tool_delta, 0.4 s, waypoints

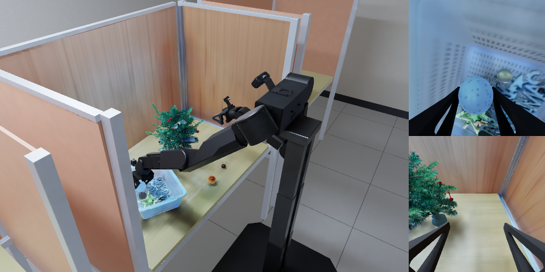R 86 911 1558, -75 36 56, 59 -3 81, 99. L -343 1145 1211, -28 96 -1, 70 21 68, 58. Camera 1197, 0 56 83, 100 0 0

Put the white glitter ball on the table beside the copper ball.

R500500500500500500499 L487538398499516516489
